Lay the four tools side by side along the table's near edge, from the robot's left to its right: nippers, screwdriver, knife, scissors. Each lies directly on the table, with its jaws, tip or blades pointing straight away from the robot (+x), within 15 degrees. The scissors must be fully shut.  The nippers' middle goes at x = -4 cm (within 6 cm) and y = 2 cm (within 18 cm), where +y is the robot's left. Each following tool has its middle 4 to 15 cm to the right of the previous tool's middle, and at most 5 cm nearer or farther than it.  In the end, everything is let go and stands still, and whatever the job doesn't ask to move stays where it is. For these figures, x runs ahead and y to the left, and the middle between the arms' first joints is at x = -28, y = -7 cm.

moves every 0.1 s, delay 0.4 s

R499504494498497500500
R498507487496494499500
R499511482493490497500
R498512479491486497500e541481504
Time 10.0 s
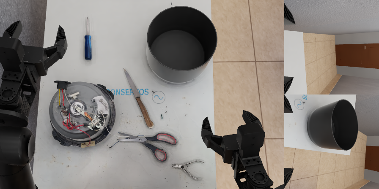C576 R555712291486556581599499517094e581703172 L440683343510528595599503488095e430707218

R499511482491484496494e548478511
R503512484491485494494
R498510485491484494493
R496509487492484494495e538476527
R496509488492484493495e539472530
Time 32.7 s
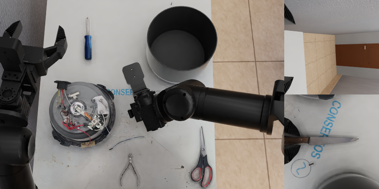C576 R502748300491597524592500539016e581655264 L440683343510528595599503488095e430707218

R530498445499515501490e537522467
R529500445499515501490
R528501447500513501490
R524510454499508501490
R519517464498505501490
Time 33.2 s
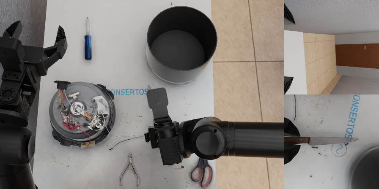C576 R516742280496596526598499519016e599658254 L440683343510528595599503488095e430707218

R511519481499503500490
R503519492
R500512500
R500507501
R499503502500500500515
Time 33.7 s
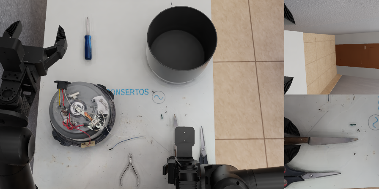C576 R528746258500596526600500502016e611665240 L440683343510528595599503488095e430707218

R499501501500500500515e497495506
R499499501500500501512e498495506
R499498502501500500505
R499499502
R498499501
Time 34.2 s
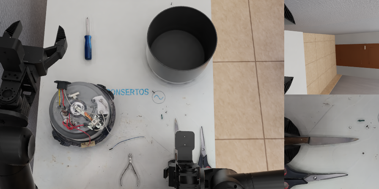C576 R529752257500597525600500501021e610667239 L440683343510528595599503488095e430707218

hold
hold
hold
hold
hold
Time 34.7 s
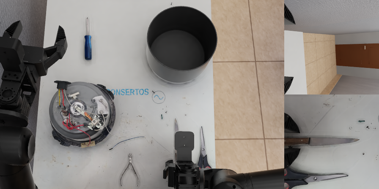C576 R529751257500597526600500501029e610666240 L440683343510528595599503488095e430707218

hold
R500493500 L503505507
R500485500 L507510513498499500500
R501480501 L512517520495498501491
R501478501 L515519525494498501491e500492521
R501480502 L515519523494499500492e497491520
R506479503 L511520522493498501486
R511477504501500501500 L513522523490497502489
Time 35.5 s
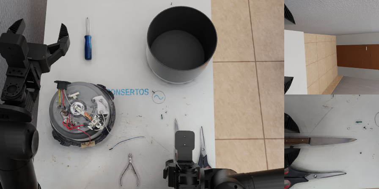C576 R529748257500597526600499501029e611665240 L441686346509530595599503490094e431707220

R511477505502500501500 L516522522489497501492
R518479506503500500514e518477487 L515521519488497501488
R526479507504500500514e523473478 L514526516486496501490e507479531
R520486505503500500511 L510518512490498501493e499483523
R521489506503500500516 L505519508489498501490
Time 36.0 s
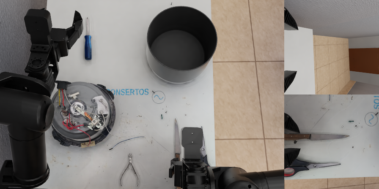C576 R532737258500596527600500501029e615658237 L448698358504544590600504494078e435702232

R529489507504500500513 L507525506485497501492
R523491506503501500509 L508517504489498500494
R522491506502500500515 L504516501490497500491
R528489508503500500512 L504525497485497500493
R522491507503501500509 L503517498489498500494
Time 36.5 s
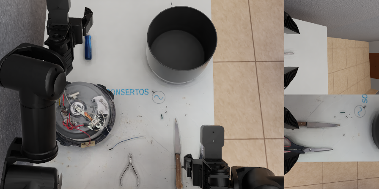C576 R543729260499595532600500502049e624649227 L454710364498563578600505499064e441693244

R518492506503500500510 L501515495489498500492
R523491507503500500508 L503524489485497499493
R523491508502501500508 L501527485483497499490
R518493506 L499524484484497499493
R511496504 L499515488489498500500
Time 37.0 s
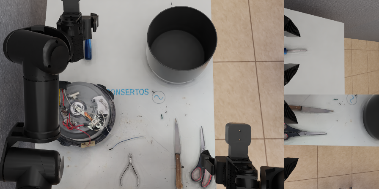C576 R555724263499593537600500502066e631642211 L457720363494578562600506502053e443684253

R505498502 L499512490493499500500
L500512490494499500500
L500511489494499499500
L500508492495499499500e493493504
L499506494496499500500e492493504
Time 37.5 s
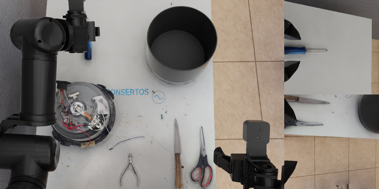C576 R563721265500592539600500502075e632639200 L457731356492591541600507505043e442675260

L495504497
L499504499
L499505499499500500500
L499508497e492495502
L498507498498500500500e491494502
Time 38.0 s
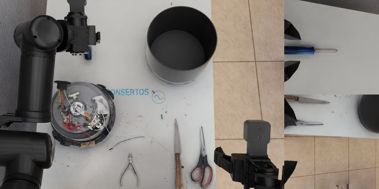C576 R563721265500592539600500501075e632638200 L457736352492594533600506506043e440672261

L494506498
hold
hold
hold
hold
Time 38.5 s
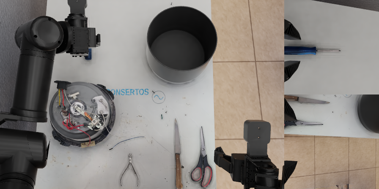C576 R563721265500592539600500501075e632638200 L457738351492595531600506505043e438671261

L500512500
L500523499
L498529496
L497529496
L498520497
L499512498e496497501
L500505500500500500460e494495502
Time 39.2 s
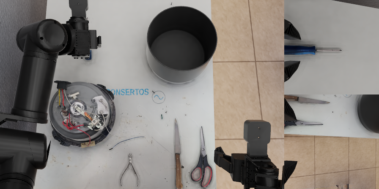C576 R563721265500592539600500501075e632638200 L457744351493595531600506505043e438672261

L495502500500500502460
L498500500500500501467
L499500500500500500480
L500500500500500500480
L500500500500500500480
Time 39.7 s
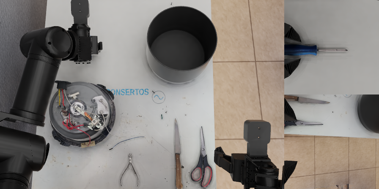C576 R563721265500592539600500501075e632638200 L457751350493595531600506505027e437672261

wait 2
L501490499
L503480499
L512470493500507499490
L519466486500514498490
L521471485500518498490
L519477484500519499490e483494500
L520479483500519499490e482491501
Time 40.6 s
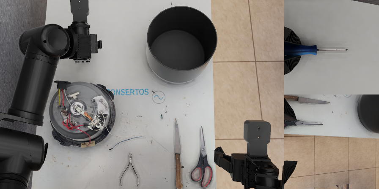C576 R563721265500592539600500501075e632638200 L457746349492595530600507503021e436672261

L516481483500520501490
L522482481499516500490
L523482480499511501490
L517488484499507501490
L517492483499501502490
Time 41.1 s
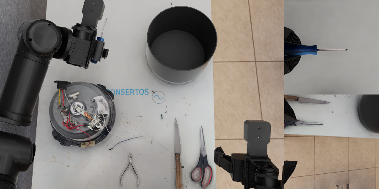C576 R563721265500592539600500501075e632638200 L468733340505595529596503471021e430671260

L521492479499496502490
L528499474498493501490e493507494
L526502474498489502490e482495498
L521503476498487504490
L522504476498487504490
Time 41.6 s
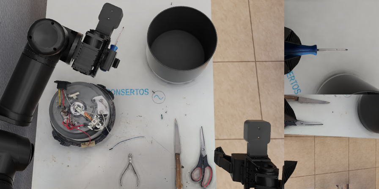C576 R563721265500592539600500501075e632638200 L478725330507596527592504460021e429670261

L523508476498486503490
L522510476498486503490
L515507483498491502490e502485507
L515508483498493502490e505490506
L519511480498490501490
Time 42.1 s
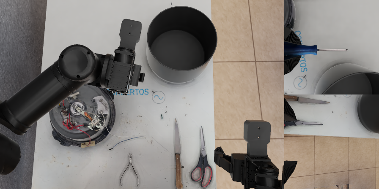C576 R563721265500592539600500501075e632638200 L491726317499597523599505484021e424668260

L524514473497490501490
L514509483498495500490e507492505
L511507483499497500490
L513508478500495500490
L520512468498496500490
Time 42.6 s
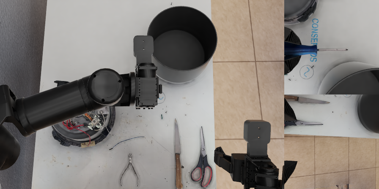C576 R563721265500592539600500501075e632638200 L501732306492598517600507505021e427664263

L514509477e508494504
L511506478501500500490e505493504
L510505474
L514508464501502500490
L509506475
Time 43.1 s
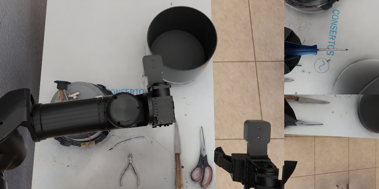C576 R563721265500592539600500501075e632638200 L508737294491599513599507513021e431665263

L507504474502503500490e504491504
L505502469505504500490e505488506
L505502463506507501490
L503502475503505500490
L502503473502505500490
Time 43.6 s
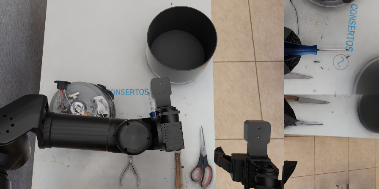C576 R563721265500592539600500501075e632638200 L512740282491598516599507514021e434666264

L502502469505505500490e513492505
L503504460504506501490e521489506
L501502476504505501490
L500506479502503500490
L500508477502502500490e516498501
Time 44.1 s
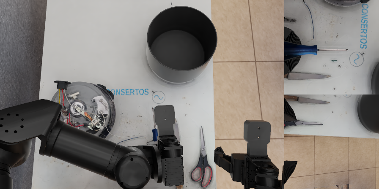C576 R563721265500592539600500501075e632638200 L513741268492597525600506507021e437664265

L500510474e519497501
L500507482501503501490
L500504490
L500506493
L500508495
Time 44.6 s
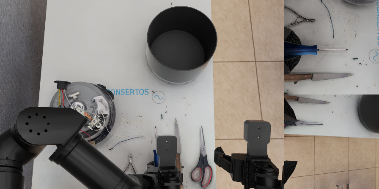C576 R563721265500592539600500501075e632638200 L513744254493595530600507502021e445662265

L501509496e506500500
L501508498e505500500
L500507499
L500504499
L501504498
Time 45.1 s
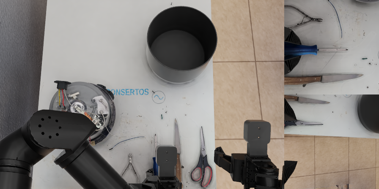C576 R563721265500592539600500501075e632638200 L513747250493595531600507500021e448663265

L502506499
L501505499500500499515
L501502499500500499515
L501500499500500500513
L501500499500501500505
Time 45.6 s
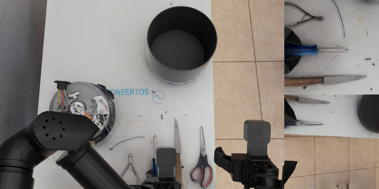C576 R563721265500592539600500501075e632638200 L513750249493595531600507500021e449664265

hold
hold
hold
hold
L501492500
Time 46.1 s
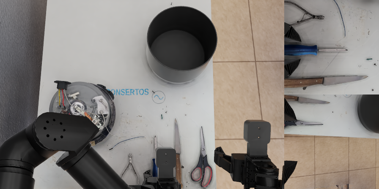C576 R563721265500592539600500501075e632638200 L513751249493595531600507500034e449665264

L501483500
L502474503
L502470505
L501469508500500499518
L500469511500499499518
L500474512501499500521e499470507
L501478511501500500513e500471506
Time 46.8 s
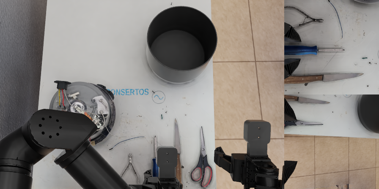C576 R563721265500592539600500501075e632638200 L513744249493595531600507499034e449661266

L501487507501501499507
L501494503
hold
hold
hold
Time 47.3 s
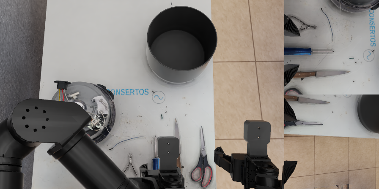C576 R563721265500592539600500501075e632638200 L513732254493595531600507500058e448649269

hold
hold
hold
hold
hold
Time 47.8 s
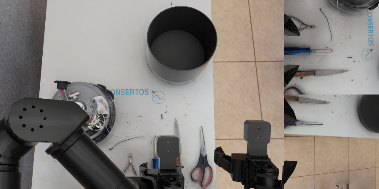C576 R563721265500592539600500501075e632638200 L513731254494595531600506499059e447648269

hold
hold
hold
hold
hold
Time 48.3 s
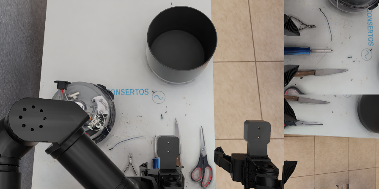C576 R563721265500592539600500501075e632638200 L513731254494595531600506499059e447648269

done
